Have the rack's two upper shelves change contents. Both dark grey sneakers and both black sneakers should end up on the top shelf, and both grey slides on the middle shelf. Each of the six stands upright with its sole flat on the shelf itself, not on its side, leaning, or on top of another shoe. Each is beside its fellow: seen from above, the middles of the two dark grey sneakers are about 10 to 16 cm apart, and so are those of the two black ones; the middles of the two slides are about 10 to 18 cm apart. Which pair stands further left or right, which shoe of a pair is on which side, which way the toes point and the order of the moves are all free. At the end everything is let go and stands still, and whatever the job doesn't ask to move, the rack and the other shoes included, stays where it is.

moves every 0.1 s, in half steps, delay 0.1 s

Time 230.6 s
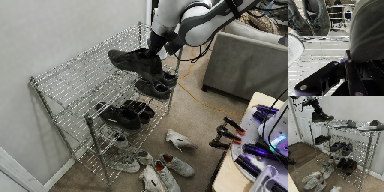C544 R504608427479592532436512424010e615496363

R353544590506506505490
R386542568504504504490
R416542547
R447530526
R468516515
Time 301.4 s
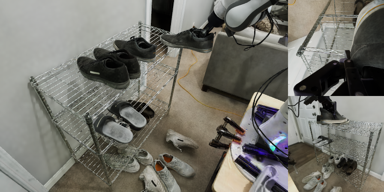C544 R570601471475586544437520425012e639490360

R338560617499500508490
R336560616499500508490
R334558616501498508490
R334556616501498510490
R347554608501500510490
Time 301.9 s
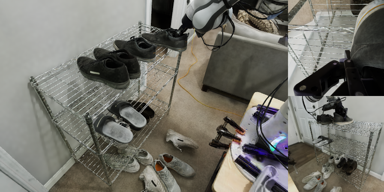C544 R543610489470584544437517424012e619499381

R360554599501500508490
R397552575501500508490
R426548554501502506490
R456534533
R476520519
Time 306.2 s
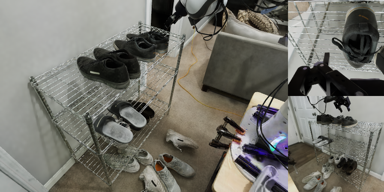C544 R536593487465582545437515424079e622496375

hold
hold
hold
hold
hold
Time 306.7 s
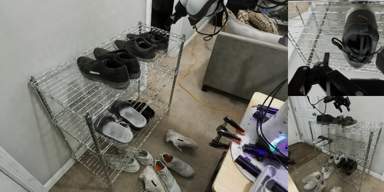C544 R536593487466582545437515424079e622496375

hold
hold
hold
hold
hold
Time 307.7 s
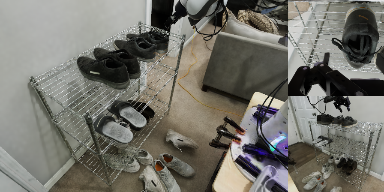C544 R536593487466582545437515424079e622496375

done
